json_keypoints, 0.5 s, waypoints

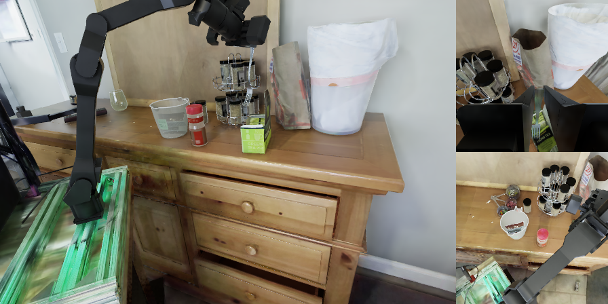R 508 98 298, 76 42 -50, 49 -87 -1, 9. Camera 221 -600 344, 24 86 -45, 95 -30 -8
{"arm": {"points": [417.2, 47.4, 357.7, 500.9, 111.1, 298.2, 515.2, 85.5, 298.0]}}

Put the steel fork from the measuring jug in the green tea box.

{"arm": {"points": [436.8, 27.8, 351.0, 526.6, 82.3, 292.0, 535.2, 64.3, 291.8]}}
